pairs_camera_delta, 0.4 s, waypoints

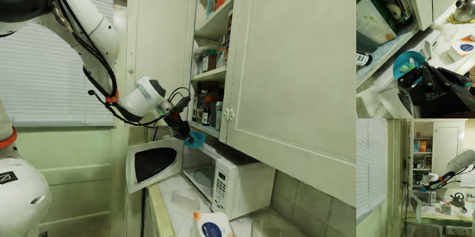R 60 102 672, 63 76 15, -34 44 -83, 5. Camera 503, 7 -99 -13

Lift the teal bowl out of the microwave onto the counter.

position x=-7 y=-1 z=-11 rotation rx=-1.0 ry=+0.9 rz=+0.0 grip=-5
